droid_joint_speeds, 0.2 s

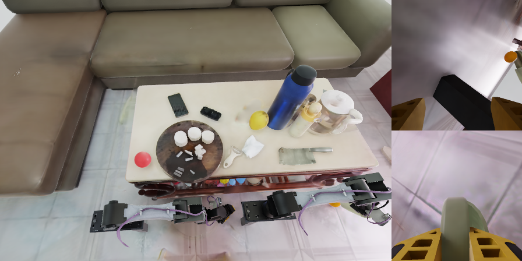R joints -85 171 109 10 21 66, -8 -900 243, -31 -60 -74, -46 77 -44, 16. L joints -86 206 122 47 -3 -113, 47 -217 71, 11 -79 -61, 43 -51 74, 55. Camera -107 -3 1290, 53 -3 -85, -6 -100 0

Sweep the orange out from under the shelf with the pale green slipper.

[-0.09, -0.17, -0.36, 0.08, -0.04, 0.01, 1.00, 0.00, 0.00, 0.00, 0.00, 0.00, 0.00, 0.40]
